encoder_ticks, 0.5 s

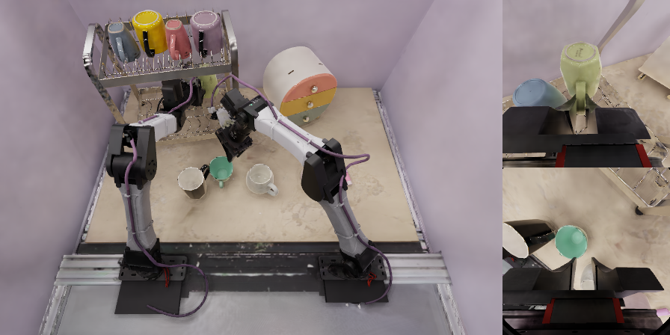R joints 41 136 129 -62 -15 2, 354 69 103, 8 43 -90, 69 -68 -26, 34. L joints -6 128 89 27 14 3, 631 199 134, 92 -34 -21, -35 -94 0, 14. Camera -114 10 858, 49 -1 -87, 0 -100 1
2516,3594,3518,1337,1874,2066,34,1981,3506,3059,2359,2208,2085,14

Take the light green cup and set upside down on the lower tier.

2522,3669,3535,1384,1853,2012,34,1983,3535,3033,2416,2211,2081,0
